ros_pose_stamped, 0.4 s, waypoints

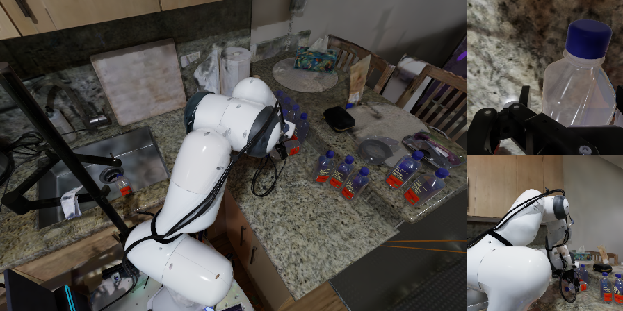R 624 272 25, 28 -9 -95, 27 96 -1, 87. Camera 0 -207 897, 38 52 -76, 80 -60 0
pose: {position: {x: 0.6241, y: 0.2725, z: 0.0249}, orientation: {x: 0.134, y: 0.979, z: -0.026, w: 0.149}}
gripper: {position: 0.0874}

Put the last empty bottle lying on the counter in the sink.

pose: {position: {x: 0.6270, y: 0.2728, z: 0.0228}, orientation: {x: 0.139, y: 0.978, z: -0.024, w: 0.154}}
gripper: {position: 0.0476}
